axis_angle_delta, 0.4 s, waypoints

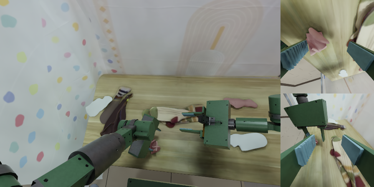R 410 -60 186, 11 88 -47, 99 -12 0, 55. L 357 60 68, 9 -26 -96, 93 -31 17, 86. Camera 221 16 817, 42 15 -89, 11 -99 -12

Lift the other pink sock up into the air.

right position: 0.0 0.0 0.0; gripper: 5.5
left position: 1.5 -0.6 0.6; rotation: 0.06 0.97 -0.22 0.1; gripper: 8.6
